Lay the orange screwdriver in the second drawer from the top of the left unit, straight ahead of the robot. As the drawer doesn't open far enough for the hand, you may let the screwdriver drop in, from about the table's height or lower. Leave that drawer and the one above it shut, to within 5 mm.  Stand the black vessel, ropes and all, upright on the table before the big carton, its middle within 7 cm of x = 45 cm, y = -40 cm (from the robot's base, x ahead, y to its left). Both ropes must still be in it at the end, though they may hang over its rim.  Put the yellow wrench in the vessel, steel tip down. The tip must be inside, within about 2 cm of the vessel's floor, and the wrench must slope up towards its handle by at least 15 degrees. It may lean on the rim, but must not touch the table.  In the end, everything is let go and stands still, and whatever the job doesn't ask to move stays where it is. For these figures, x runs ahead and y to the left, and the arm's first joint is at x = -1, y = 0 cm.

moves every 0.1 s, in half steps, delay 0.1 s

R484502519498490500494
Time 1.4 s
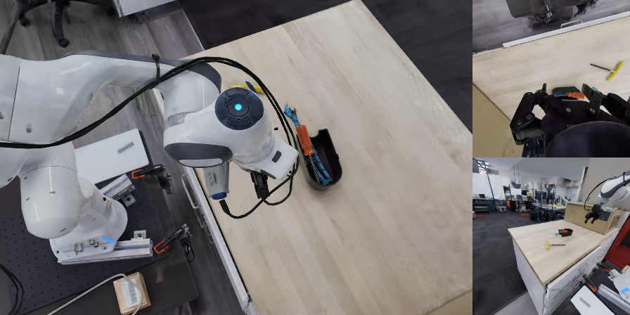C564 R514702340513598513482490598089e390603319

R469504539496482501494
R439506576494464501483
R415504604492450500489
R395500620492440500479
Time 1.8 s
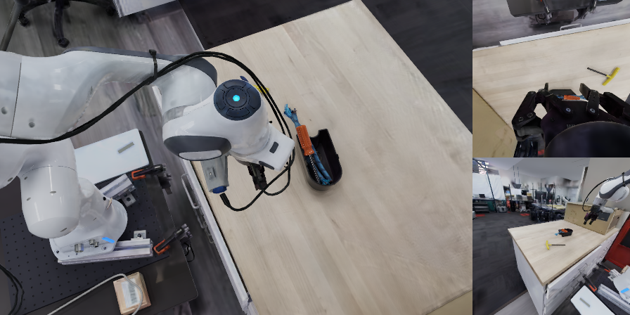C564 R509704348511599512469492595071e389603319

R385498623490438501489
R382498619490436501478
R383500617490436501487
R385500614490436501477
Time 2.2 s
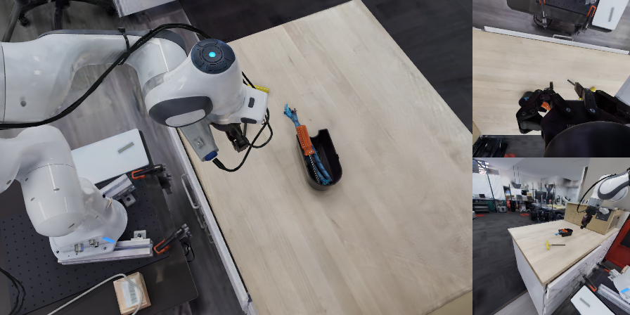C564 R493705369506599510441496581049e384604317

R387502614490436501486
R389502615492436500477
R390502617492436502485
R390506617493434504478
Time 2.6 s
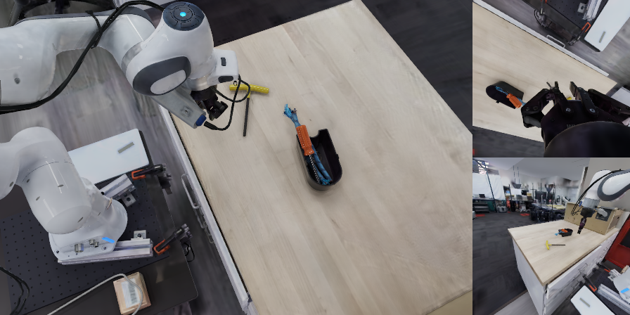C564 R477707387504600506419500558029e383605315

R389510615493434504484
R389520613493430504484
R390530611491428504492
R393540604493424506490
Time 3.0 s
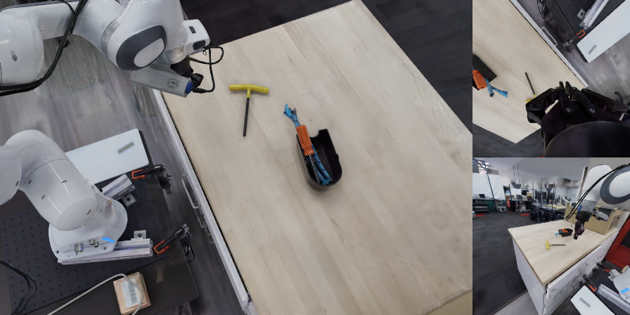C564 R460710404503600502404502527006e385604316

R398548601495424505495
R402556593497422505495
R404564585499422504500
R404570578501422504500
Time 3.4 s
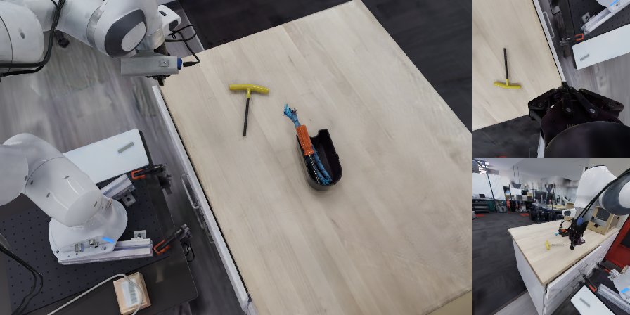C564 R444718416502600499401502487000e391603321

R405574572501424504500
R403578566503424503500
R402580562503422503500
R401580558503422503500
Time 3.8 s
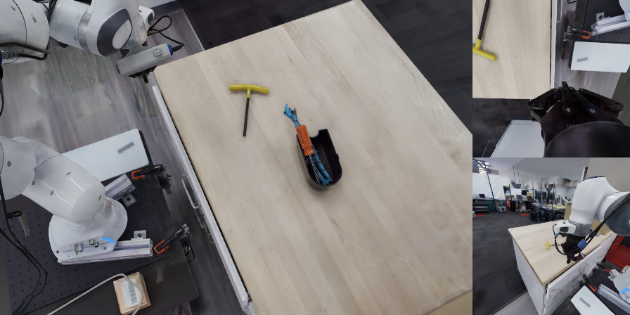C564 R429729425501600499413501450000e396602329

R401580558501422504500
R416568552500434502500
R433558546500446502500
R462534537502464501500
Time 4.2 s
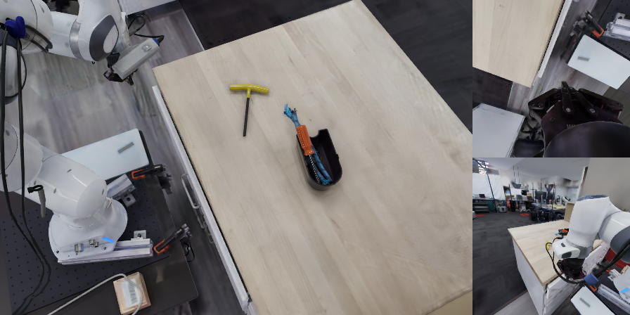C564 R415740431500600499435500424000e399603338

R485516529502480501500
R499502521502488500500
R503496518502494500500
R504494515504494499500
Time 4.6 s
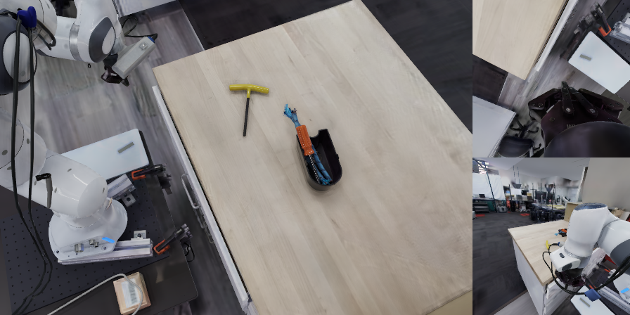C564 R413742433500600499441499419000e400603342

R503496514
R503498512
R502500508
R501500504
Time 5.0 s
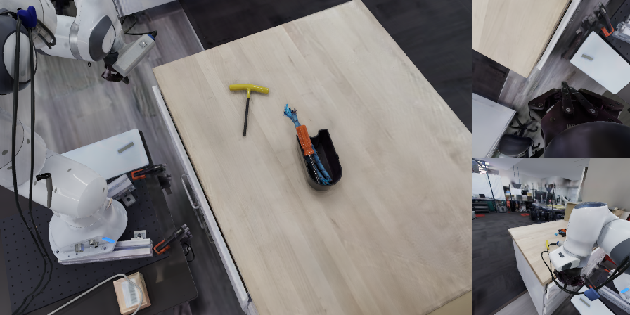C564 R413742434500600500443500418000e400603342

hold
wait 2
R500524500497496495500
R498548499493492489500
R494592500488484478500
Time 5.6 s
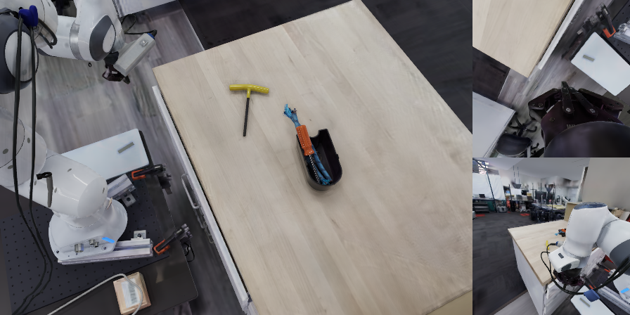C564 R414743434503600500446501416000e402604346

R486628502483478473500
R479650505479478466500
R478660510478480462500
R488650518477486458500
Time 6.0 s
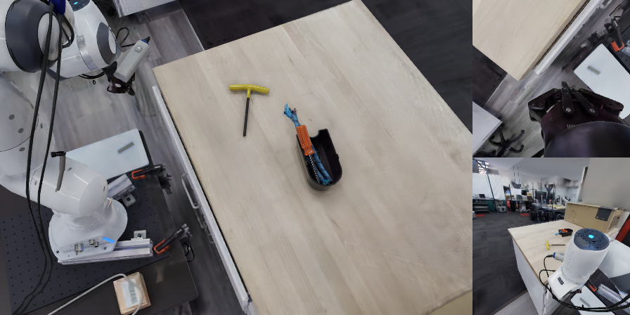C564 R413762433521597492459502409000e405610361

R501636518477492452500
R512618522477498444500
R517604525478500440500
R519596526480500439500
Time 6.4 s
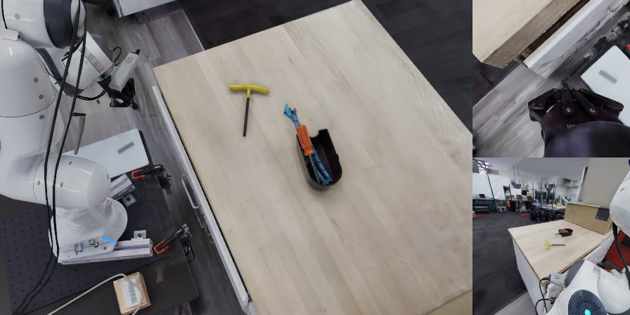C564 R413781433545588482465499406000e403624383

R519594526482500439500
R537582532484500444500
R551572537488502452500
R562546542493502467500
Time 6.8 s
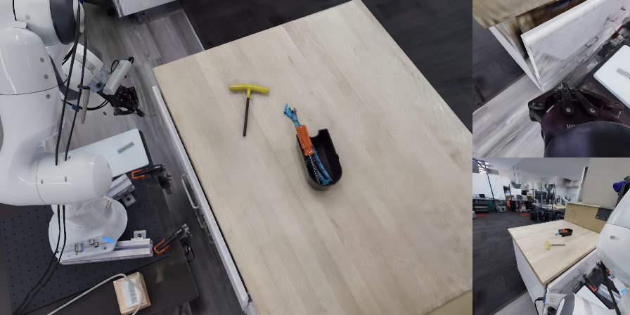C564 R417794435566571476468498405000e395640396

R567522543499504480500
R559502536501504487500
R551488528502504491500
R541484523501504496500
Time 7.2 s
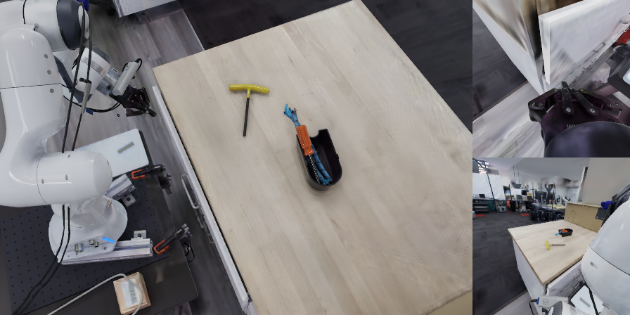C564 R426798440572565475467500405000e394650401

R536486518
R535488516
R542488518
R549488521
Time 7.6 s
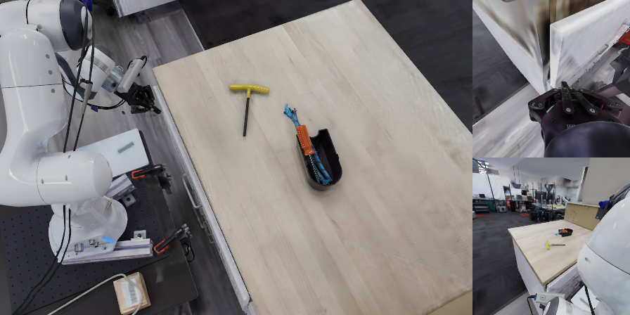C564 R429798442572565475467500406000e395650402

R554488523
R546490519
R535490516
R523490511
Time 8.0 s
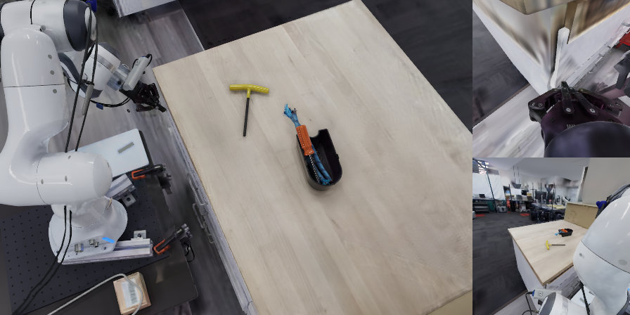C564 R433798444572565475467500406000e397651402

R521490509
R521490509
R521490509
R521490509
R521490509
R500494515
R478498520
R467508533500518498500
R458516544500534498500
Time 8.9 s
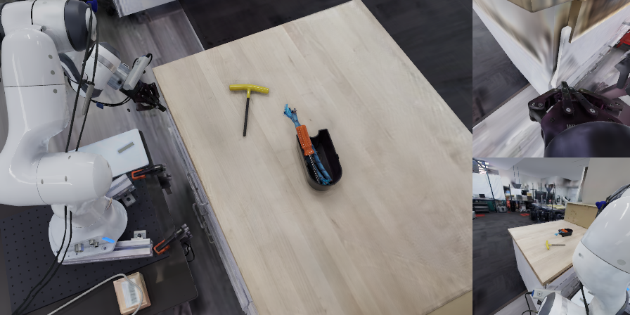C564 R432798446571565475466501406000e397653403

R461524543498550499500
R470530545496556499500
R481536540496560501500
R487540538497562503500
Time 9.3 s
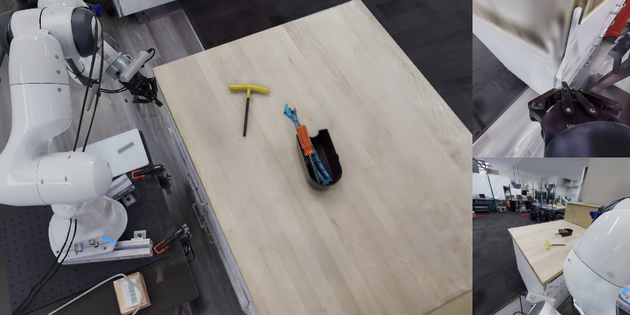C564 R428800452565564459445503416000e397663406

R493544531497564503500
R496546526497564505500
R504550515497566505500
R508552506497566505500
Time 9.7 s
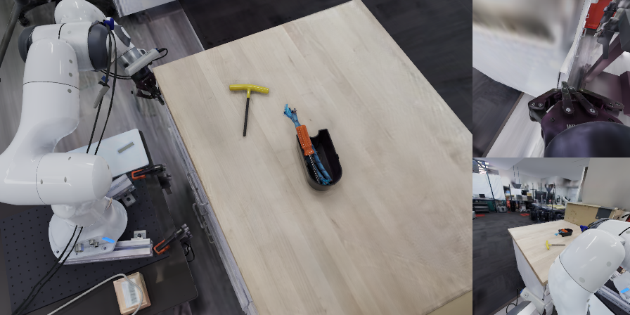C564 R430806456551564443424502435000e401678409

R506548500499558504500
R504540499499550504500
R494524500500536502500
R485510504500526502500
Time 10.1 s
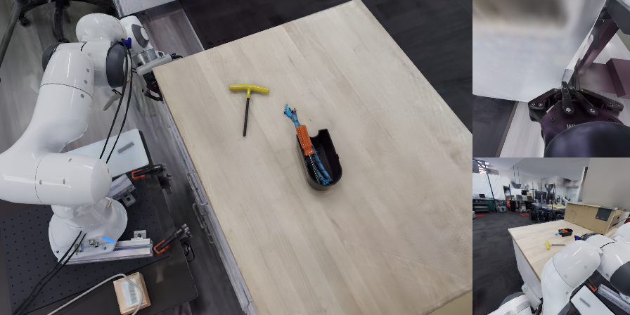C564 R435813455537564433412501452000e406692409

R476500504500518502500
R474492503499514502500
R475490500499512502500
R477490500499512502500
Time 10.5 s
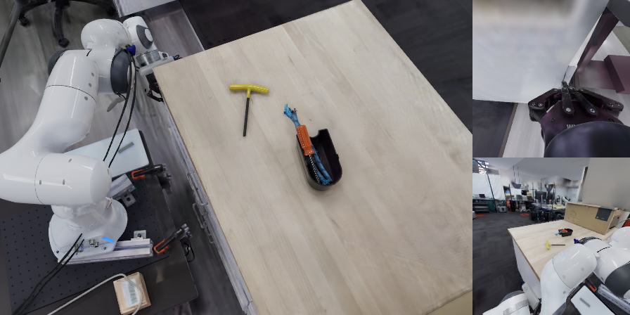C564 R434814456535564432411501455000e407696408

R483492498499510502500
R489496499500506500500
hold
hold
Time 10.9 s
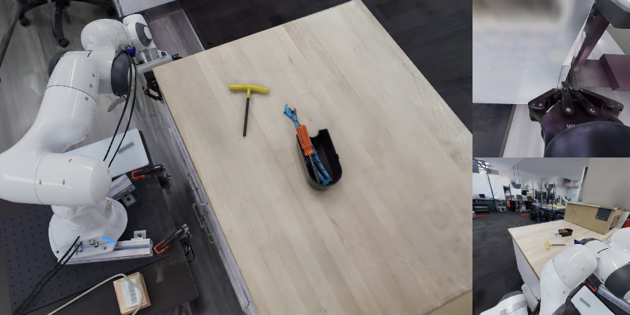C564 R432813456532564430409501459000e406697408

hold
hold
hold
hold
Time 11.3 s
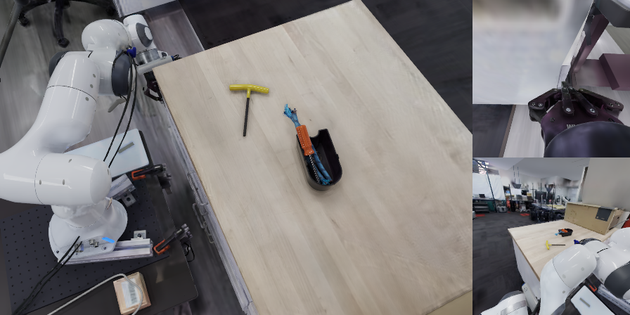C564 R432813456532564430409501459000e407697408

hold
R506498490
R512498474
R519498462
R523496455
R532488440
R539482426
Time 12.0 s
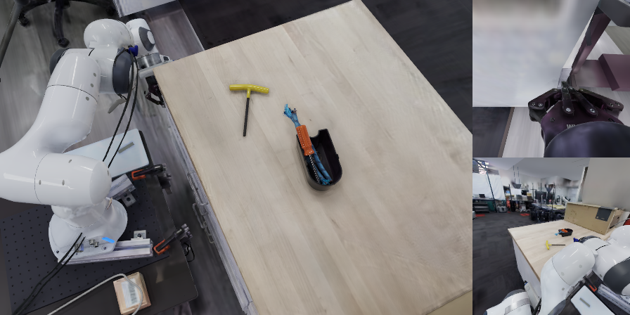C564 R433816451530565430408500460000e409693408

R544478406
R555476383493496498500
R556476380488498495500
R555478378484498494500
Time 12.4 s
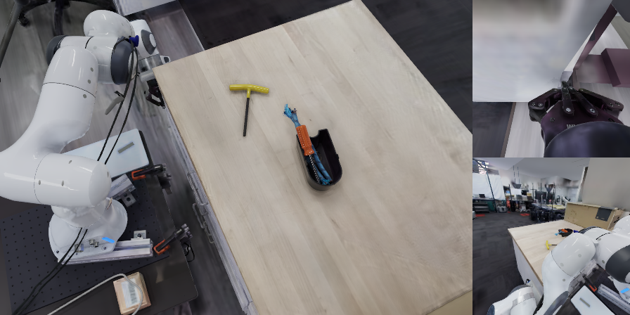C564 R433816452529572437409501459000e410684409

R551478377477500491500
R544478375475500490500
R533478372473500490500
R521478366473500490500
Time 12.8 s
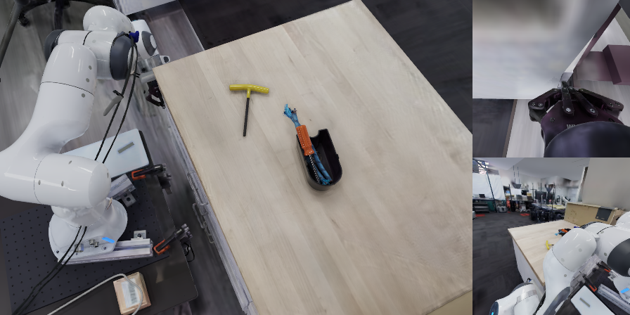C564 R433816452529574439409502459000e411680409

R508478362471500491500
R497478358471500491500
R492478356471500491500
R490478356470500489500
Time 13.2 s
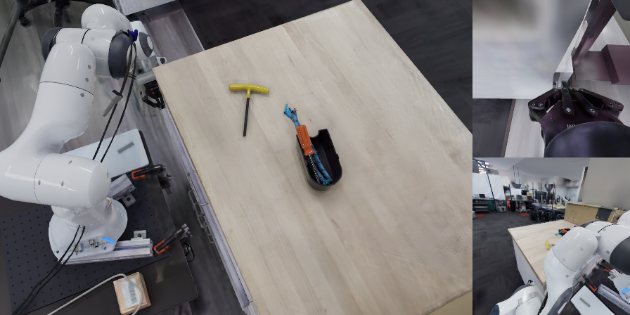C564 R428816449528574439409501459000e410678409

R504478363472500489500
R507478366472500489500
R512478369473500490500
R517478372475500490500
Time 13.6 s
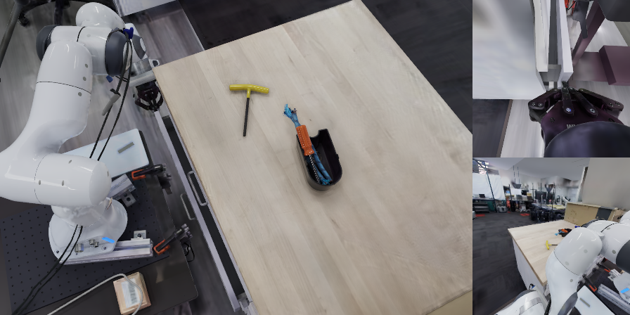C564 R422816447529573438409501459000e408676409

R521478375475500490500
R521478375475500490500
R521478375473500490500
R520478375473500490500
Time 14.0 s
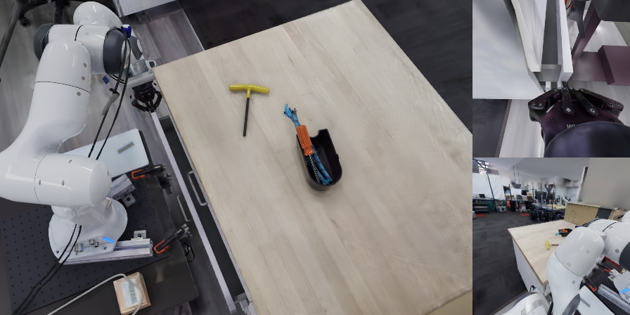C564 R420816446528573438409501459000e407675409

R517478374473500490500
R520478375475500490500
R524478376475500490500
R529478379475500490500
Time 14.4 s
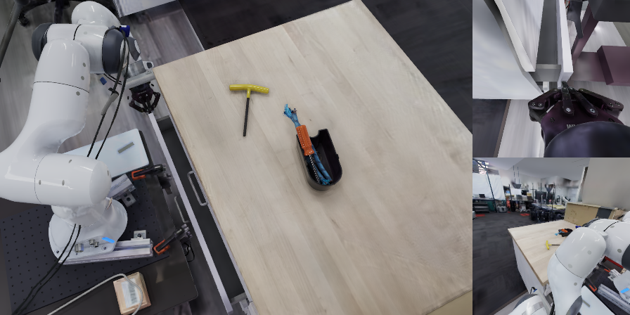C564 R417816444529573438409501459000e407675409

R534478382473500490500
R535478379473500490500
R500500500500500500500
hold
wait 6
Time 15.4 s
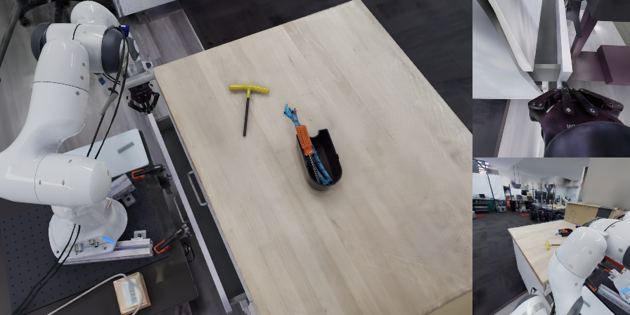C564 R417816445528573438409501460000e406674409

R490488517
R478474535
R461432547507498502500
R448394555512498507500
R448356540523496511500
R458326523531496515500
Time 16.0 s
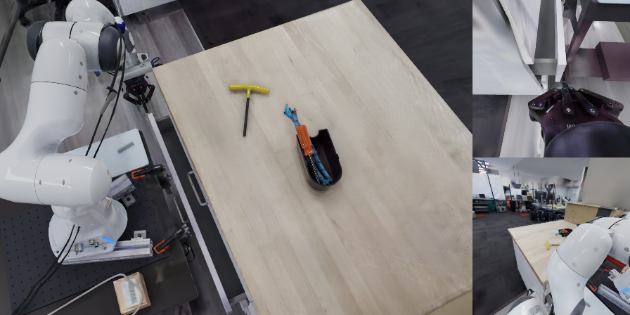C564 R410807454526577442408501460000e406667407

R474310494542498520500
R488306468552498526500
R504306445559498528500
R513308429561498528500
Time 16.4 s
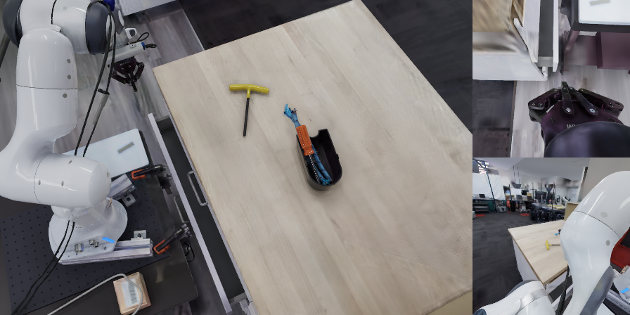C564 R406782461517592463408501460000e408642396

R522310418556496527500
R529314418554494523500
R547322426545494515500
R564330434537494509500
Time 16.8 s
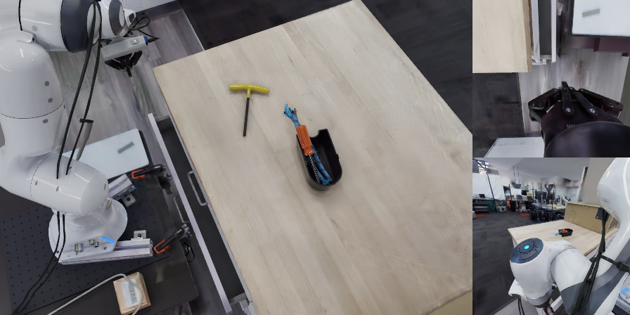C564 R409756456501599489408497462000e411617373

R583342444525494502500
R595350453516492498500
R606364454507492496500
R610372453503494497500
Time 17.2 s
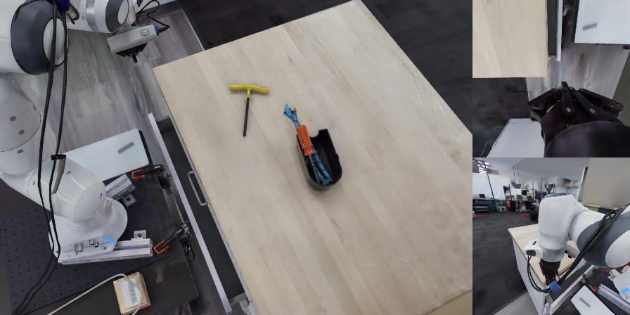C564 R422734452499600500408499461000e407606353

R621392442501494498514
R630408434502494500500
R636436420502494500505
R638458409504494501495
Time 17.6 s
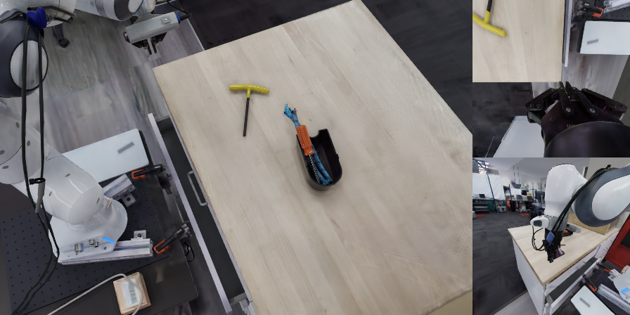C564 R442719445500600501408500461014e405603343

R636476401504494501500
R632488396504494501504
R629492392504494501509
R625490393504494501509
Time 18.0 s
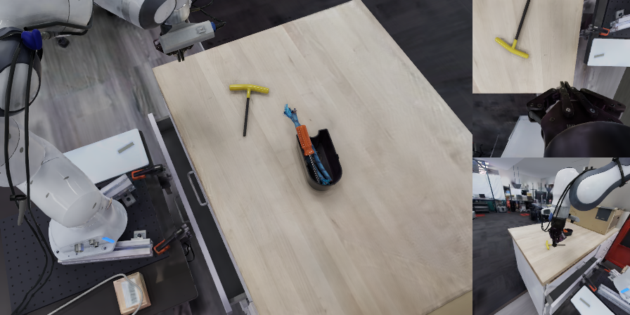C564 R464717433498600503408500461012e406603339

R625490393504494501509
R624488396504494501500
R624488398504494501507
R626486404504494501500
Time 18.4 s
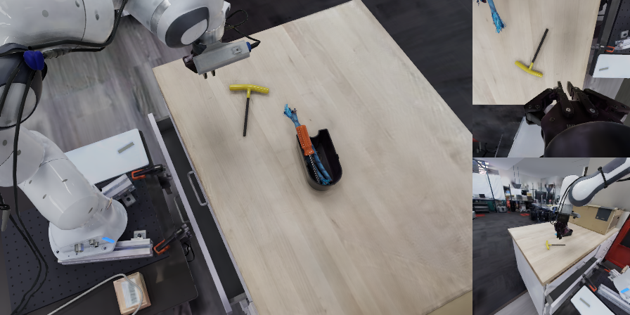C564 R485716417498600505408500462021e409603336

R629488409504494501507
R632492412505494503505
R637496415503494503508
R640500417503494503500
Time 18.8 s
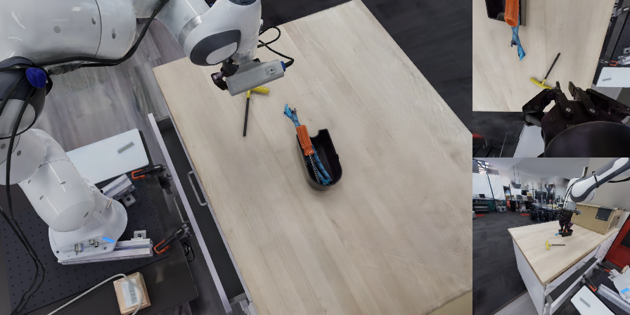C564 R505713403498600508408501462030e414603336

R642500418503494503507
R642500418503494503500
R644500418503494505508
R646498417503494505500
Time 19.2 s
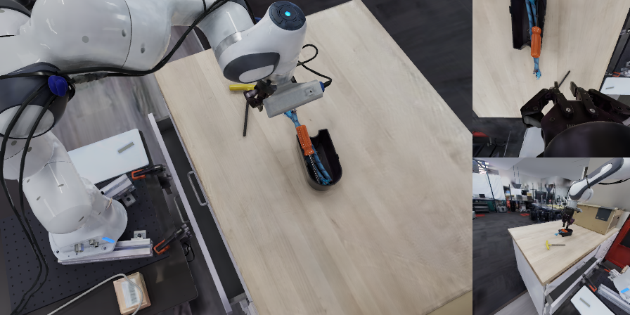C564 R525713389497599510408501462037e424606338

R648498418503494503508
R650500418503492503505
R629502432503492503506
R610502445503494503500
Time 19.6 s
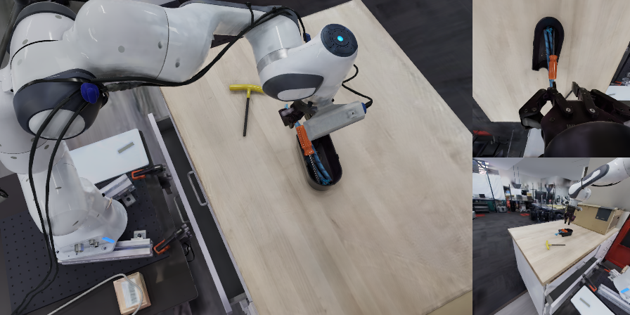C564 R546712376496599512408501462046e436611341

R573502469502494501500
R542502487500494502500
R520500497500494502500
R510498499
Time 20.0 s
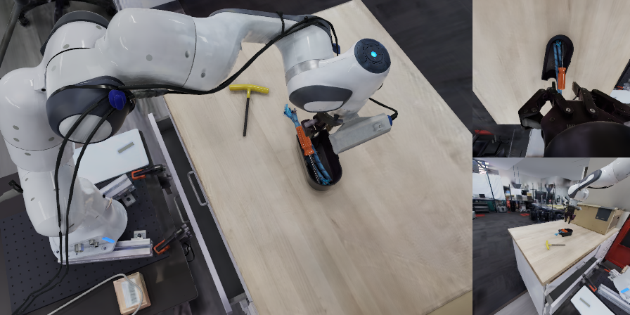C564 R554713373495599513408500461048e444615342

R505496497
R503498495
R503498495
R503500495
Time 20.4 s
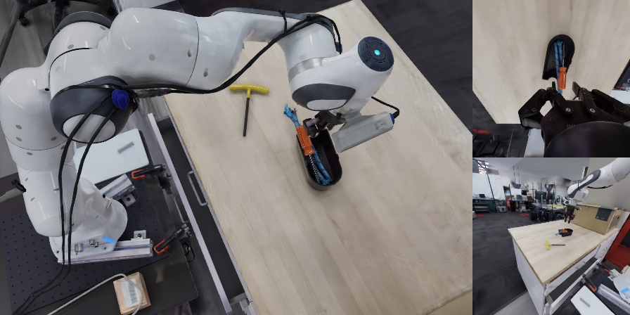C564 R554712373494599513409500460048e444616342

R503502495
R501502498
hold
hold
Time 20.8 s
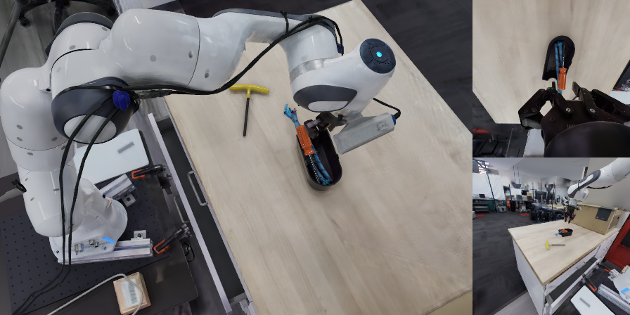C564 R555712372494599513409500459048e445616342

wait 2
R492522508512502505500
R483546515525504510500
R475568517533506514500
R470582512537506515500
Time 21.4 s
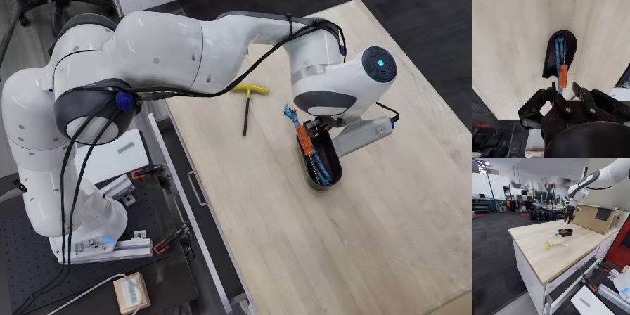C564 R553716375490597523408500461048e447617341

R472582513530506513500
R475576517523504509500
R481564521511504503500
R486556524
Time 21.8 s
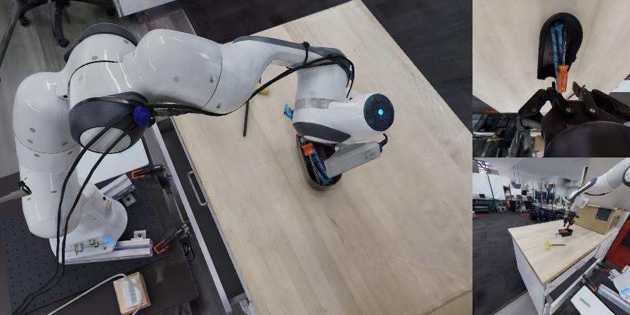C564 R550728376483591537407498463048e451620340

R489544521
R492536517
R494524508
R496514501499502494500
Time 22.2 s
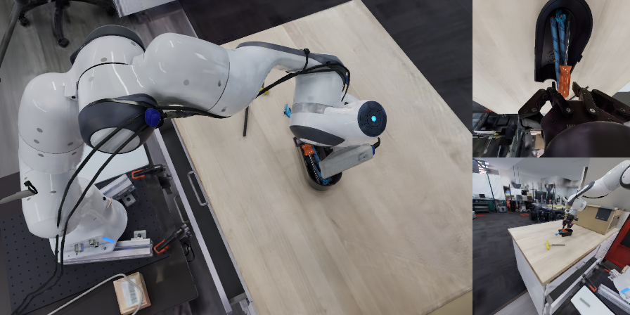C564 R549733380483591538407498463048e453621341

R498510499499502494500
R498506499
R496506499
R496506499
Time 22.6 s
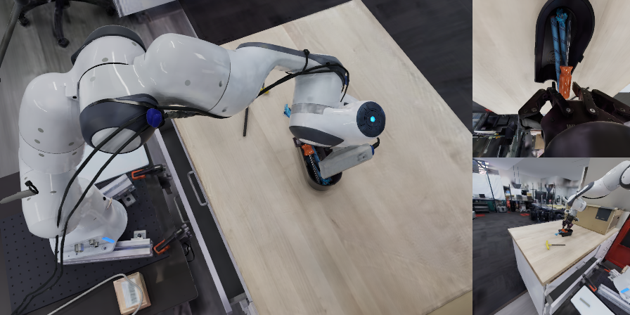C564 R549734380484591538407499463048e453622341

R494506500
R492500500
R492496500
R494492500
